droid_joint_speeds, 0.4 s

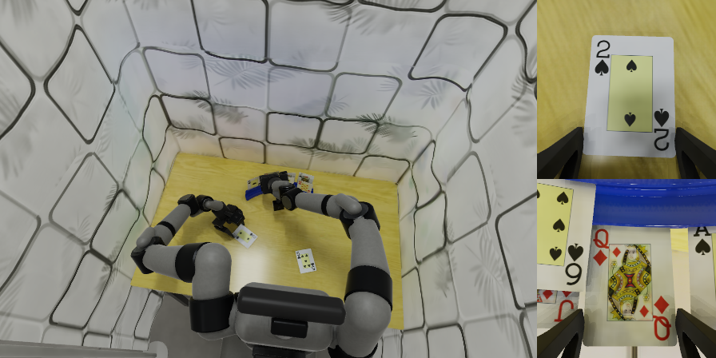R joints -68 2 -103 -63 -73 7 -33, 556 72 112, 74 19 -65, -30 95 -6, 61. L joints -22 50 -41 -78 -5 -33 -74, 353 188 13, -31 -56 -77, -87 49 0, 62. Camera -83 43 1210, 49 3 -87, 11 -99 3

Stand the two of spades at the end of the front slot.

[0.06, 0.00, 0.04, 0.06, 0.02, 0.00, 0.10, 0.38, 0.00, 0.00, 0.00, 0.00, 0.00, 0.00, 0.00, 0.35]
